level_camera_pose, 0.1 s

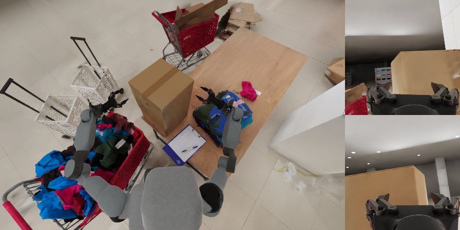R 189 829 611, -86 -23 45, 45 8 89, 89. L -338 837 591, 83 -19 53, 55 9 -83, 89. Camera 1284, 0 89 45, 100 0 0
R547707403414477545545508589089 L416709398583481553555509417089

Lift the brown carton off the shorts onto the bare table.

done
